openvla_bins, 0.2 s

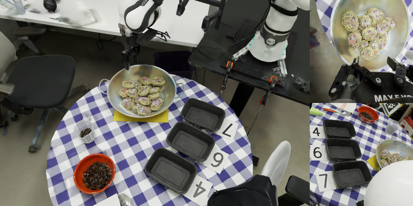R -113 -179 1131, -1 79 61, -39 56 -73, 82. Camera 958, 0 -60 -80

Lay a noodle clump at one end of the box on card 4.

124 128 136 123 133 133 239
